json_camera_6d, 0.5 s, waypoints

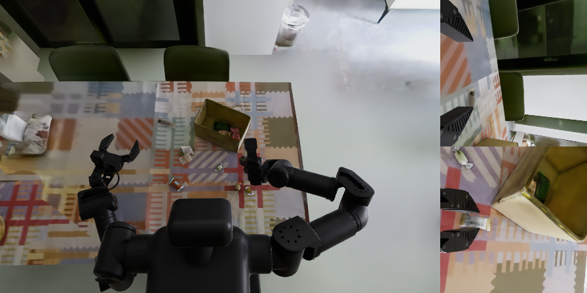R 129 59 1242, -7 -14 99, 99 -13 5, 27. L -417 -49 1167, 22 -78 58, 97 24 -5, 108. Camera 1237, 1 -34 -94
{"right": {"position": [0.129, 0.059, 1.242], "rotation": [-0.119, -0.982, -0.146, 0.990, -0.127, 0.052], "gripper": 0.027}, "left": {"position": [-0.417, -0.049, 1.167], "rotation": [0.096, -0.574, -0.813, 0.970, 0.238, -0.053], "gripper": 0.108}}

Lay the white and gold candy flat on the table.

{"right": {"position": [0.004, 0.144, 1.205], "rotation": [0.172, -0.974, -0.148, 0.983, 0.180, -0.046], "gripper": 0.023}, "left": {"position": [-0.417, -0.049, 1.167], "rotation": [0.096, -0.574, -0.813, 0.970, 0.238, -0.053], "gripper": 0.108}}
